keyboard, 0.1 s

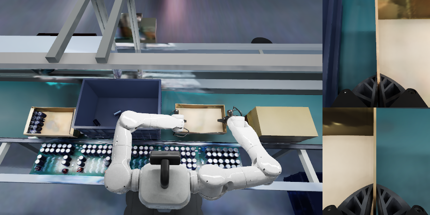R 461 1174 649, 2 80 60, 100 -1 -3, 3. L 90 1175 652, 2 84 54, 100 1 -5, 3. Camera 1369, -1 84 55, 100 2 0

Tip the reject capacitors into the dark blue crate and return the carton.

R> f3 s1 x3 L> f3 s1 x3
